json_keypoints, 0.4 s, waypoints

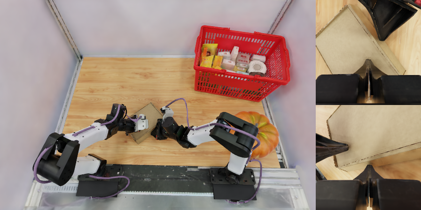R 206 67 24, 48 66 -58, 33 -75 -58, 0. L 222 126 49, 23 -75 -62, -96 -9 -25, 0. Camera -164 17 952, 50 3 -87, 3 -100 -2
{"right": {"points": [147.9, -12.1, 94.0, 202.3, 74.4, 30.2, 208.8, 59.4, 18.7]}, "left": {"points": [194.5, 215.6, 123.8, 212.2, 124.9, 46.6, 231.5, 126.7, 51.5]}}

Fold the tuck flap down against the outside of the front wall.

{"right": {"points": [148.9, -10.2, 92.2, 203.4, 76.4, 28.6, 209.9, 61.4, 17.0]}, "left": {"points": [191.9, 215.6, 119.1, 207.6, 126.3, 39.8, 227.0, 128.0, 44.3]}}
